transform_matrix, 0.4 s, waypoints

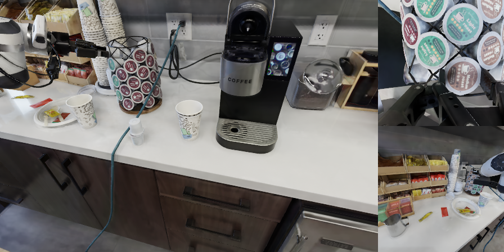R 682 -66 245, 63 -70 -34, 74 67 0, 49. Camera 67 -593 473, 75 26 -62, 30 -95 -3
matrix: -0.230 0.739 0.633 0.682 0.252 0.673 -0.695 -0.066 -0.940 0.000 -0.342 0.245; gripper: 0.049

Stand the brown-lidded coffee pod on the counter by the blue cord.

matrix: -0.232 0.739 0.632 0.657 0.253 0.673 -0.695 -0.037 -0.939 -0.001 -0.343 0.254; gripper: 0.009
